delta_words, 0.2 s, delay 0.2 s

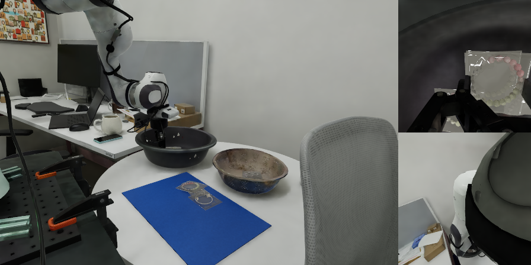R -147 407 994, 6 100 6, -29 -4 96, 64. Camera 447, 2 30 95, 100 -5 0

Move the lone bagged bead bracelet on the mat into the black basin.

R right 3 down 8 away 7 tipaway 1 tipleft 1 open 24
